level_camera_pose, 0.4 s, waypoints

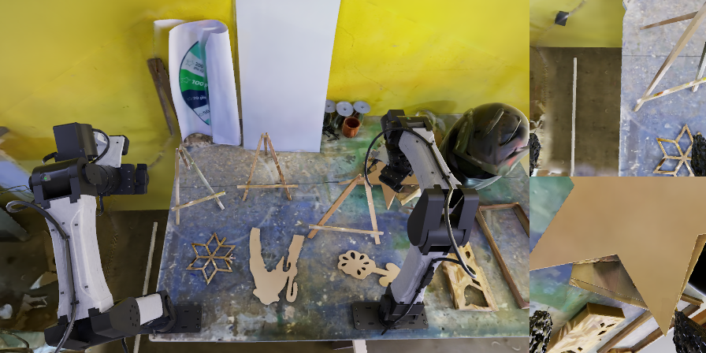R 407 813 462, 42 91 -5, 70 -29 65, 78. L -339 643 372, -2 87 50, 100 1 2, 94. Camera 955, -1 86 51, 100 1 0
R602703366542591495570471565078 L415661343498587550600501502094

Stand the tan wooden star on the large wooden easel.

R603701374552585498551470581079
